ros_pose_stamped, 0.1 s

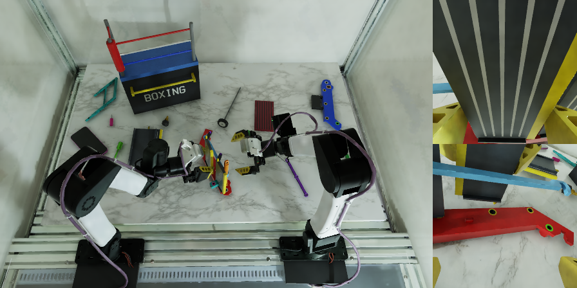R 296 -84 65, 2 91 -41, 94 13 32, 93. L 259 12 94, 29 -91 -28, -95 -31 1, 58. Camera -170 -5 946, 50 -1 -87, -1 -100 1
right_pose: {position: {x: 0.2956, y: -0.0836, z: 0.0649}, orientation: {x: -0.483, y: -0.686, z: -0.451, w: 0.305}}
right_gripper: {position: 0.0925}
left_pose: {position: {x: 0.2595, y: 0.0123, z: 0.0936}, orientation: {x: 0.650, y: -0.466, z: 0.483, w: 0.357}}
left_gripper: {position: 0.0576}

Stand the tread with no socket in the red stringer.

right_pose: {position: {x: 0.2956, y: -0.0836, z: 0.0651}, orientation: {x: -0.483, y: -0.686, z: -0.451, w: 0.305}}
right_gripper: {position: 0.0929}
left_pose: {position: {x: 0.2615, y: 0.0104, z: 0.0890}, orientation: {x: 0.648, y: -0.468, z: 0.485, w: 0.355}}
left_gripper: {position: 0.0170}
